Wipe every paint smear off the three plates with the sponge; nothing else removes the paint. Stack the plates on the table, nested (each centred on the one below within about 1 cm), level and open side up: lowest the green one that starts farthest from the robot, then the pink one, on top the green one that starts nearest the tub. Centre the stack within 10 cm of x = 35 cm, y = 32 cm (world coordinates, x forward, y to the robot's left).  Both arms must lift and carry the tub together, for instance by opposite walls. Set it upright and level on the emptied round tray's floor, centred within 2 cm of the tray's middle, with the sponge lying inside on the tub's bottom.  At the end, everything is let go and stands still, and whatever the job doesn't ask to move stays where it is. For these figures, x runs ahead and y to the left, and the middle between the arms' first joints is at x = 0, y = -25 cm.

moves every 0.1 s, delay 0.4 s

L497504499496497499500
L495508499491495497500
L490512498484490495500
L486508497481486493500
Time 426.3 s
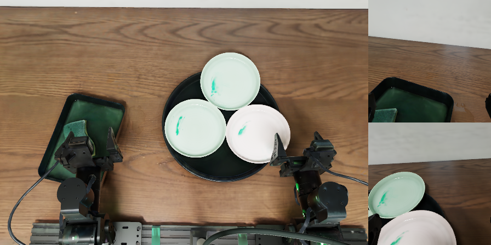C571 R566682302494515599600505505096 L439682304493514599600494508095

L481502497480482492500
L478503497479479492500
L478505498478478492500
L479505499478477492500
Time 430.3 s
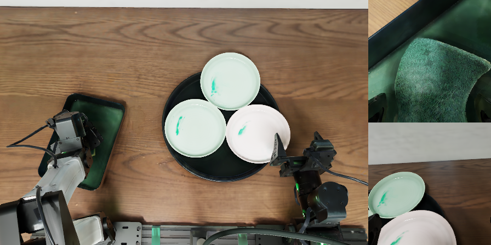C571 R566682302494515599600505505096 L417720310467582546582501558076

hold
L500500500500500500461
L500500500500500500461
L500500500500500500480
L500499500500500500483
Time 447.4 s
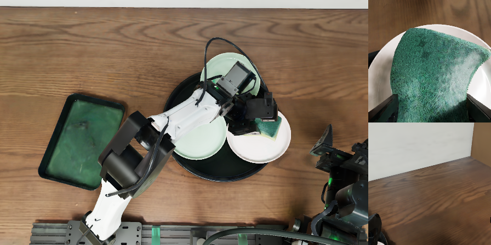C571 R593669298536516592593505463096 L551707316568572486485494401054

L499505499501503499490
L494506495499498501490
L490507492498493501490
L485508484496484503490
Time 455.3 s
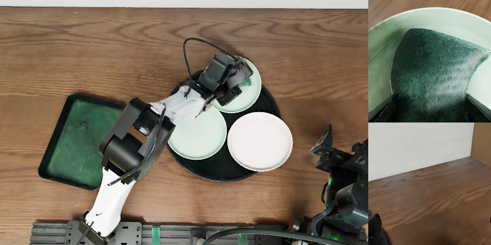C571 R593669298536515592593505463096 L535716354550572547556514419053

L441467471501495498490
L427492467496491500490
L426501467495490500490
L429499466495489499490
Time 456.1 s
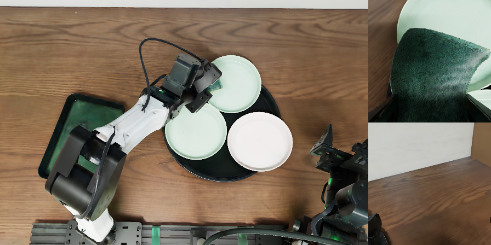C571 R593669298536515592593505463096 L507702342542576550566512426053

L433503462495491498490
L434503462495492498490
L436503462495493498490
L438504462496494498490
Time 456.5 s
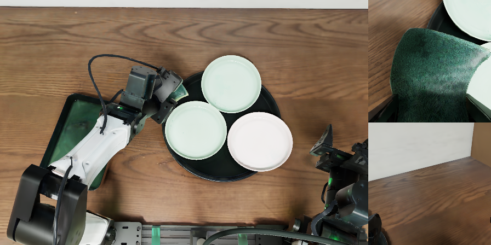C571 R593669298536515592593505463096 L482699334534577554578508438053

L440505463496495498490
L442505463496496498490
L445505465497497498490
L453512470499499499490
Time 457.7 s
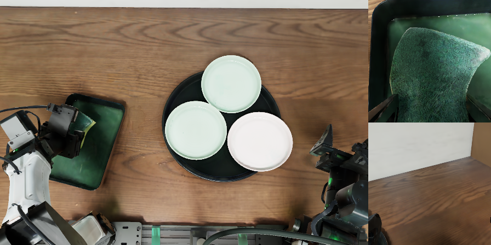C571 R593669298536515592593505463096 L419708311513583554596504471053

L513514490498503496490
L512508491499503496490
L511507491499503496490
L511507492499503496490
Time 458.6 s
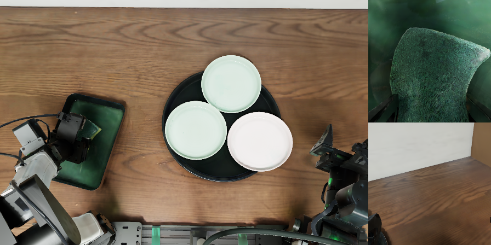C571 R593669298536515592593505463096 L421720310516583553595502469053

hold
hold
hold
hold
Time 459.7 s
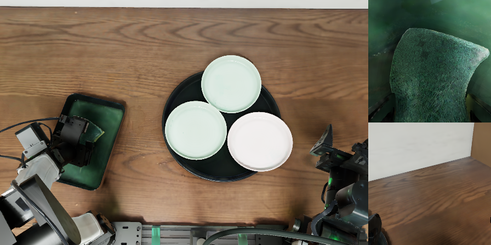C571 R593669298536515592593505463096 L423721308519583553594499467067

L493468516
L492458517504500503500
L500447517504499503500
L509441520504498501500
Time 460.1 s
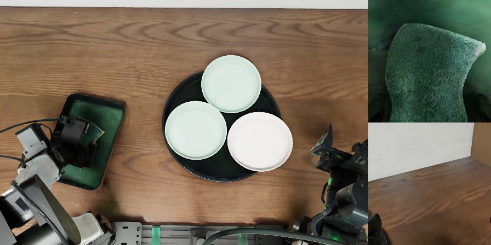C571 R593669298536515592593505463096 L423721307520584550594497467075

L526455526504496499500
L537472530503494497500
L547488528500491493500
L548493529499488492500
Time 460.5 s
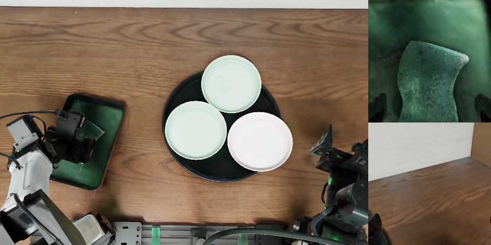C571 R593669298536515592593505463096 L424710309522584549594495467075

L551495528498486491500
L553499527496484490500
L557502529495483489500
L559501533496483489500
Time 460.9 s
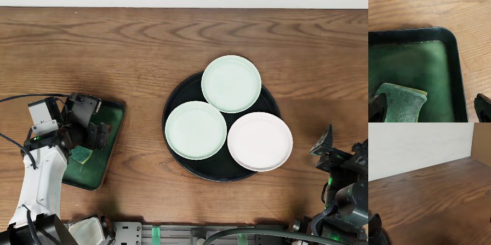C571 R593669298536515592593505463096 L439702317526581552593492465075

L561497538498482489500
L562495541499482489500
L564496541498482489500
L564497542498483489500
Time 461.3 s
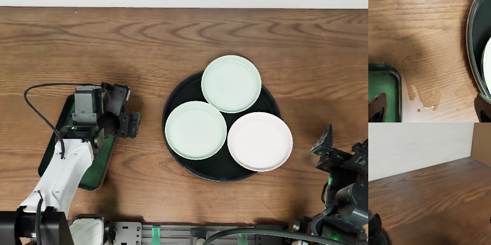C571 R593669298536515592593505463096 L461703324532580551594482470075

L561497541500483489500
L558497540500484489500
L547497533500486491500
L538497529501488493500
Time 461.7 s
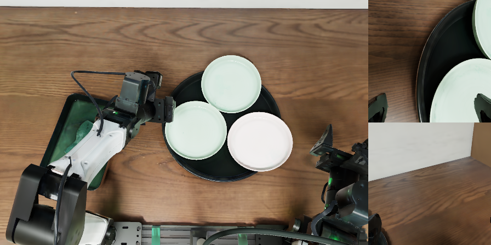C571 R593669298536515592593505463096 L484704333537578551593470479075

L521495521502490496500
L511495516503493498500
L505494513503494500500
L505494512503496500500
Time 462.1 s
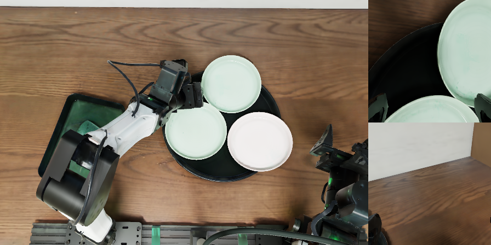C571 R593669298536515592593505463096 L503706342540576552591460489075

L505495512503497501500
L505496510503497501500
L504497507502498501500
L502498504
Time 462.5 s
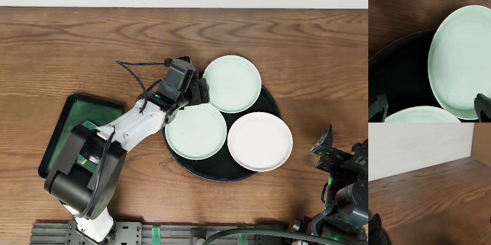C571 R593669298536515592593505463096 L506706344539575553590457493075

L501498503
L500500502
hold
hold
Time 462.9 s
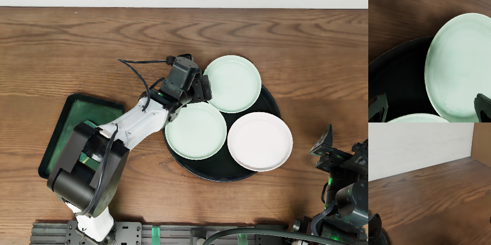C571 R593669298536515592593505463096 L507705346538574556590458494075

hold
hold
hold
L502506503501500500460
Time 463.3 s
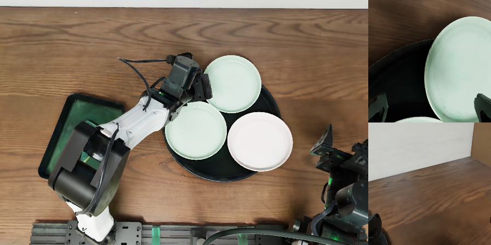C571 R593669298536515592593505463096 L507705347537574556591458495075

L504513506501500500460
L505520507500500500481
L504522506
L505521507
L506519508
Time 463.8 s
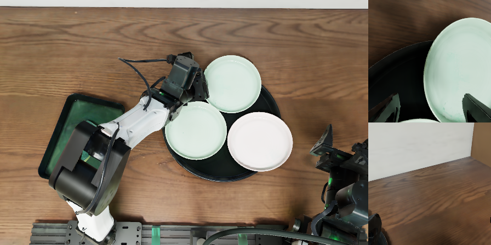C571 R593669298536515592593505463096 L507705348538573557590458495046

L506516509
L506514509
L506511510
L506510510
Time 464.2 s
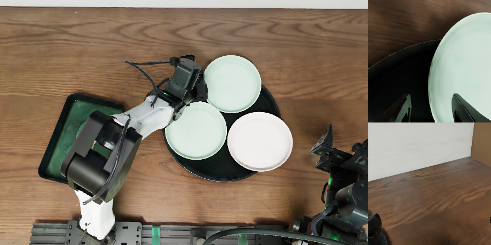C571 R593669298536515592593505463096 L509713350538573557591458495036

L504507506
L502504502
hold
hold
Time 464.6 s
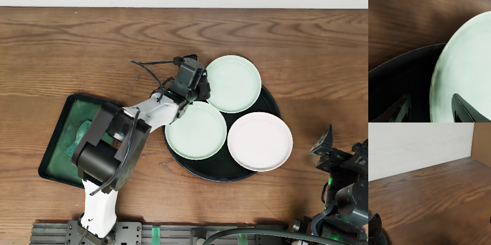C571 R593669298536515592593505463096 L511717354538574556591458495036

hold
hold
hold
L499500500501500500464
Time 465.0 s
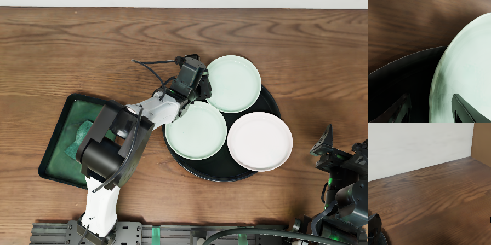C571 R593669298536515592593505463096 L512719355538574556591458495036

L499500500501500500464
L499501498500500500488
L499503497
L499502497
L499502498
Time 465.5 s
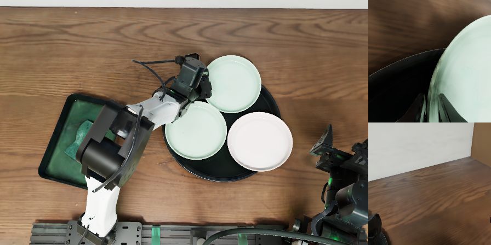C571 R593669298536515592593505463096 L512718355538573557590457494007

L502496502
L505489507
L508481511
L510475515
L510466514
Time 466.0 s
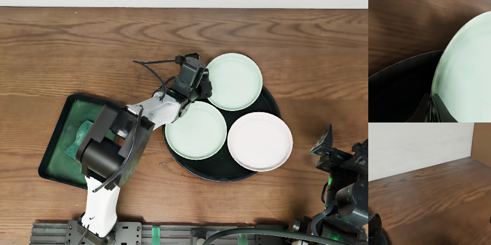C571 R593669298536515592593505463096 L512718355538573558590458494003

L508461510
L506459507
L505454507504501497498
L505456507505501496497
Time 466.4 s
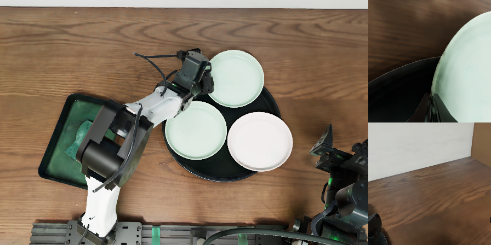C571 R593669298536515592593505463096 L513715357537574556591459495003

L506458508506501496497
L505463507506501496497
L504467506506501496497
L504468505506501496498
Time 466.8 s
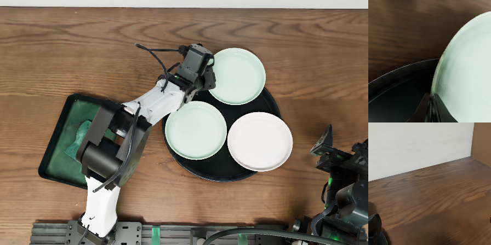C571 R593669298536515592593505463096 L513711357535577553592461497003

L504469505506501496498
L503473505505500497497
L502482504503500498497
L501494502
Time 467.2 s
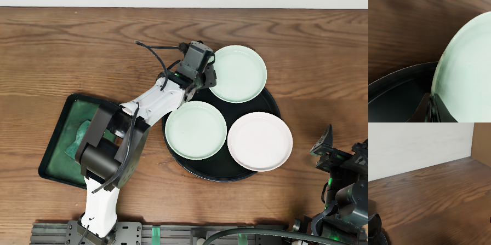C571 R593669298536515592593505463096 L514709358535577554592460497003

hold
L499503499
L500503499
L500503499
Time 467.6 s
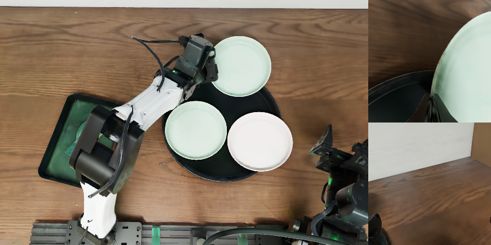C571 R593669298536515592593505463096 L515701360537573558590458495003

L500502500
L500502500
hold
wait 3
L489501498499499500498
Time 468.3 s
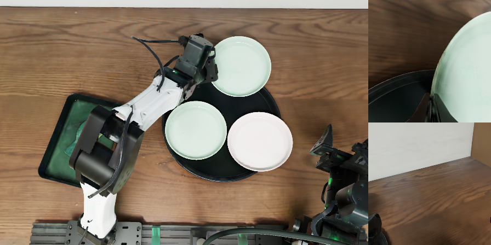C571 R593669298536515592593505463096 L515701359537573557591458495003

L477501495499497500498
L458500488498495500498
L438500484498492500497
L425498483498490500498
L422498481498490500497
L422501478497491500498
L422504477496491500497
L423507475496492500497
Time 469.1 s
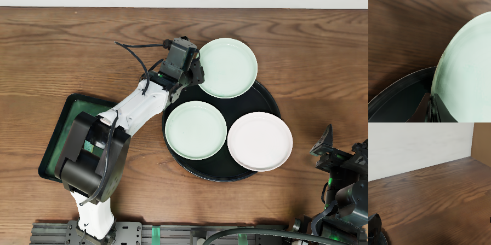C571 R593669298536515592593505463096 L501701357533574558591458502003

L424509473495492500497
L425510472495493499497
L427510473495494499497
L428510472495494499497
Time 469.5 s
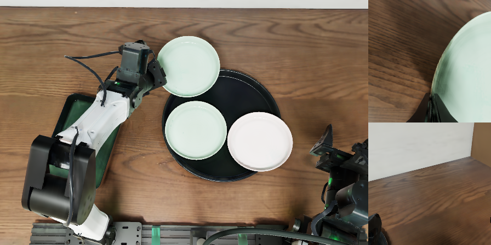C571 R593669298536515592593505463096 L474698353525575562589457516003

L430510472495494499497
L431510472495495499497
L432509473496495499497
L432506477497495499498
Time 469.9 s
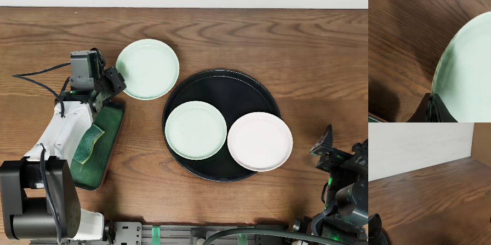C571 R593669298536515592593505463096 L446697347516577562586458530003

L431503482498495499497
L429503485498495499497
L429508484497495499497
L431511484497496498498
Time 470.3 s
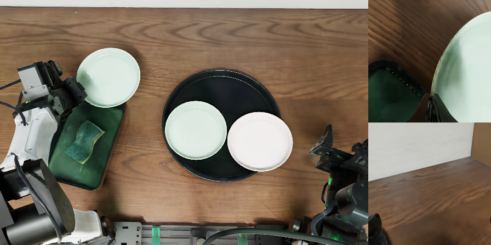C571 R593669298536515592593505463096 L419699338509580559580459543003

L432513484498495498497
L436518485498495498497
L441523485497495498497
L448530487497496497497
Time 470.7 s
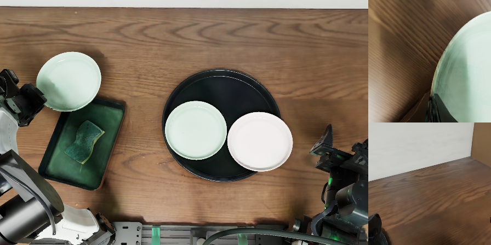C571 R593669298536515592593505463096 L393698333501582558575461554003

L452535488497496497497
L457538488498495497497
L460539488498495497497
L473536492499497497497
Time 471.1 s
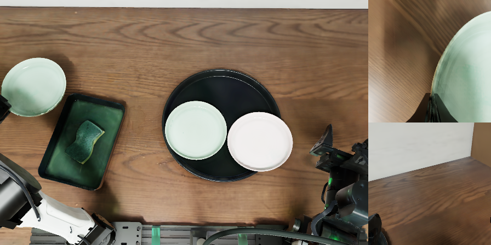C571 R593669298536515592593505463096 L369700328495583555569463562003

L483533495
L494530498
L498528499
L501528498
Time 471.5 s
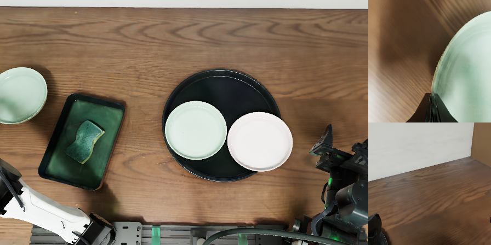C571 R593669298536515592593505463096 L354710324492585553564464568003

L503530497499500497497
L506529495498500496497
L509528493498500495497
L509526492497500494497
